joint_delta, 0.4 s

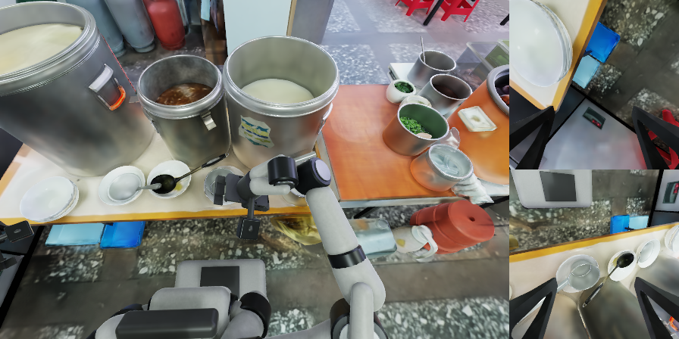R joints -124 70 -84 -95 58 -67 -99, 294 -109 291, 0 44 -90, 0 90 44, 89. L joints -100 128 -74 -113 5 7 -78, 230 540 158, 32 18 -93, -81 -46 -37, 89. Torso joints 184. Base. Camera 100 -148 807, 49 -4 -87, -3 -100 2

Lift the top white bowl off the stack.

B520496500
